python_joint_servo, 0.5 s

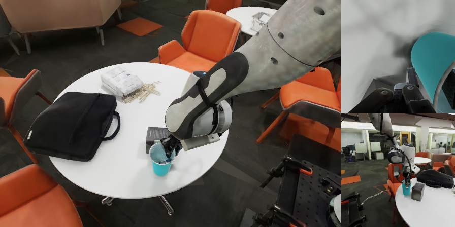R joints 16 40 -8 -119 50 161 -7, 575 78 92, 10 20 -97, 49 84 22, 30. Camera 396 462 739, 32 -62 -71, -85 -52 7
arm.servo_j([0.285, 0.699, -0.135, -2.081, 0.864, 2.812, -0.121])
arm.gripper.move(0.030)

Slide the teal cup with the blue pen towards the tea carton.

arm.servo_j([0.375, 0.456, -0.273, -2.203, 0.708, 2.691, 0.011])
arm.gripper.move(0.034)
